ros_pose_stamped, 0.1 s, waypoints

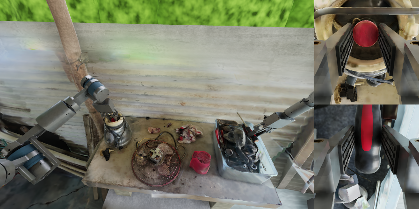R 561 -573 152, 24 14 -96, 2 -99 -14, 30. L 654 271 188, 34 0 -94, 0 -100 0, 28. Base. Camera 51 0 799, 78 0 -63, 0 -100 0
right_pose: {position: {x: 0.5610, y: -0.5730, z: 0.1517}, orientation: {x: -0.990, y: -0.002, z: -0.123, w: 0.073}}
right_gripper: {position: 0.0296}
left_pose: {position: {x: 0.6541, y: 0.2709, z: 0.1883}, orientation: {x: 0.985, y: 0.003, z: 0.175, w: 0.002}}
left_gripper: {position: 0.0275}
base: {forward: 0.0000, left: 0.0000, turn_left: 0.000}

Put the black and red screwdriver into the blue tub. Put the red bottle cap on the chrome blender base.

right_pose: {position: {x: 0.5612, y: -0.5733, z: 0.1421}, orientation: {x: -0.990, y: -0.002, z: -0.123, w: 0.073}}
right_gripper: {position: 0.0000}
left_pose: {position: {x: 0.6541, y: 0.2709, z: 0.1883}, orientation: {x: 0.984, y: 0.002, z: 0.177, w: 0.003}}
left_gripper: {position: 0.0000}
base: {forward: 0.0000, left: 0.0000, turn_left: 0.001}
